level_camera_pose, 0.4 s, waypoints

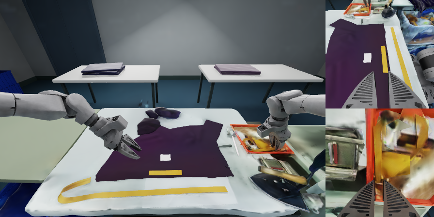R 645 610 519, 38 92 4, -9 0 100, 21. L -128 515 409, 62 79 -1, -2 0 -100, 36. Base. Camera 647, -1 54 84, 100 1 0
R661652380538592504491500600021 L468629352562579499498500400036 B500500500

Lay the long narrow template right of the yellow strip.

R661652379538592503491500600011 L468629352562579499498500400037
